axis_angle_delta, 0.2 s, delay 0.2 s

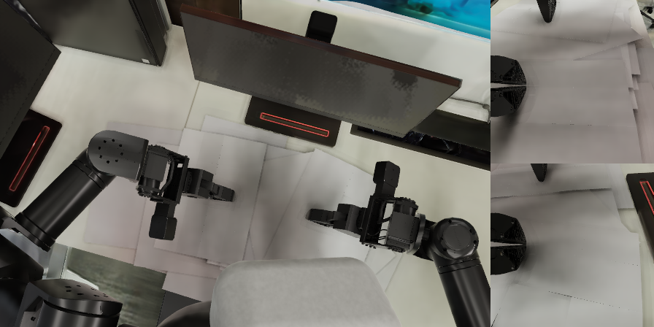R 290 -68 27, 3 58 -81, -4 -81 -58, 0. L 292 121 26, 1 -59 -81, 0 81 -59, 0. Camera 146 54 1129, 21 5 -98, 22 -98 0

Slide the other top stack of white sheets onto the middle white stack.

right position: -0.1 -0.3 -0.3; rotation: -0.94 0.33 -0.05 0.8
left position: 0.0 1.6 -0.2; rotation: 0.95 0.07 0.30 0.6
